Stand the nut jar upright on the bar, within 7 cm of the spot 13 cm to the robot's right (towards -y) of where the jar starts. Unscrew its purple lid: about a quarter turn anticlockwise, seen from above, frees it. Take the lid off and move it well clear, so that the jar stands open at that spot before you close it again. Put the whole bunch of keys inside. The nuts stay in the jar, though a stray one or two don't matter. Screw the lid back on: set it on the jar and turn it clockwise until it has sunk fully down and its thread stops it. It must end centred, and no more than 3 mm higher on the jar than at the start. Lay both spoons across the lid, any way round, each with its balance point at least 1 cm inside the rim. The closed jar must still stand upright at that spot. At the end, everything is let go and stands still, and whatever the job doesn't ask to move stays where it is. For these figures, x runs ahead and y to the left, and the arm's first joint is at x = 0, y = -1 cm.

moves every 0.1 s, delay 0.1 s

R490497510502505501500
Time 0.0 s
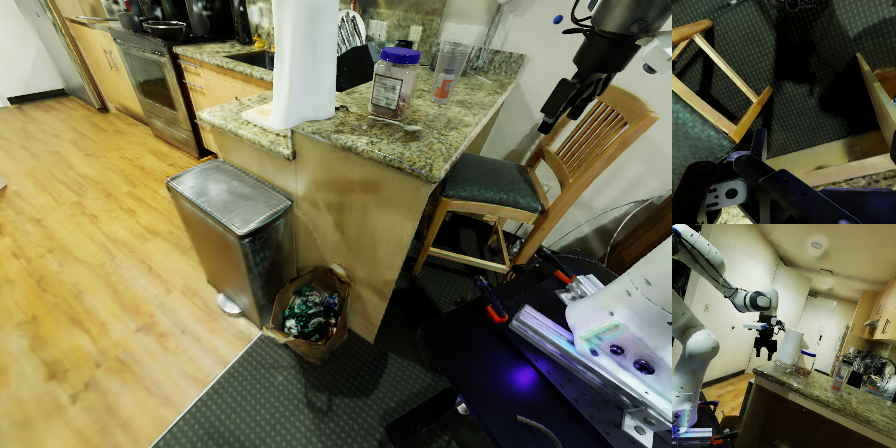C542 R616552382510598517414517452088e660472264

R479493521504509501500
R471490529505513501500
R465488535505515501500
R463488539504516502500
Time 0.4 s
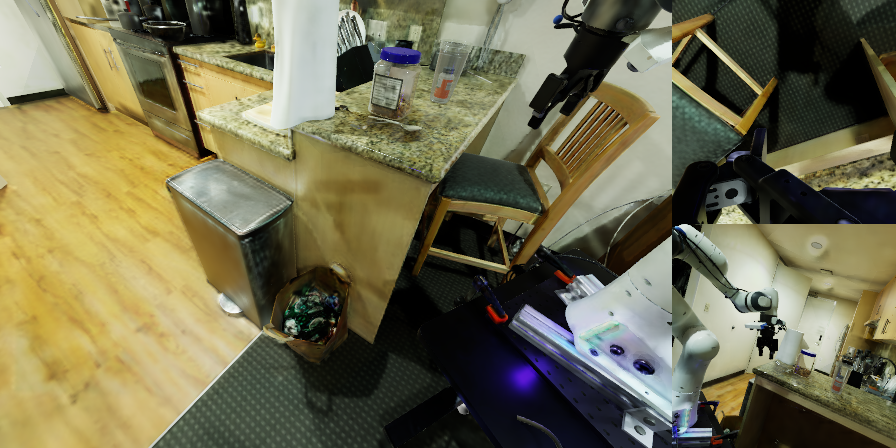C542 R611550387511597521410519460088e658470267

R464489540504517502500
R464489541504517502500
R463488541504517502500
R463488540504517502500
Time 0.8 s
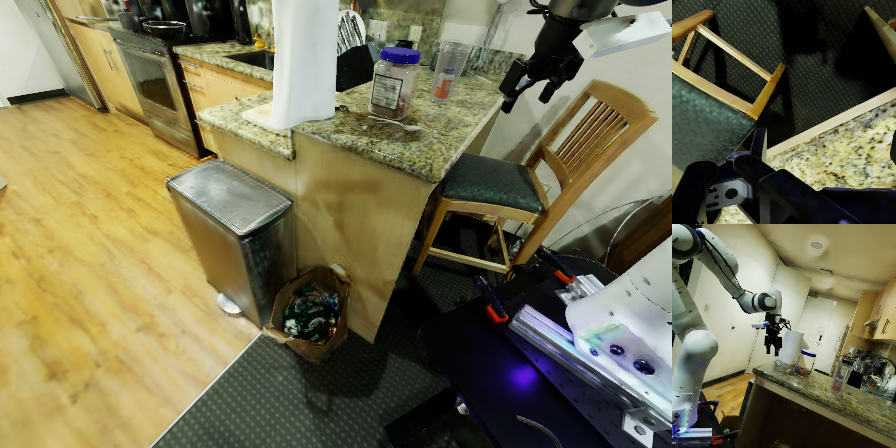C542 R601547398513596526405519477088e649463278

R463487541504517502500
R464487542505517502500
R465488542505516502500
R465488543506516501500
